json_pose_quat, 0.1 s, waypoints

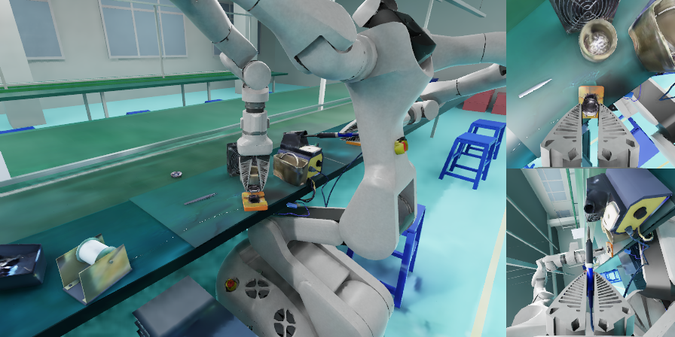R 83 -90 203, 41 90 -17, -26 -7 -96, 14. L 235 183 63, 1 0 -100, -63 -78 0, 39. Camera -287 745 462, 62 -67 -40, -73 -69 1
{"right": {"position": [0.083, -0.090, 0.203], "rotation": [0.639, -0.728, 0.239, -0.072], "gripper": 0.014}, "left": {"position": [0.235, 0.183, 0.063], "rotation": [0.000, 0.942, -0.335, 0.005], "gripper": 0.039}}

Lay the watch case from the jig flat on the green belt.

{"right": {"position": [0.083, -0.096, 0.209], "rotation": [0.643, -0.723, 0.243, -0.069], "gripper": 0.000}, "left": {"position": [0.232, 0.184, 0.064], "rotation": [0.000, 0.941, -0.339, -0.002], "gripper": 0.033}}
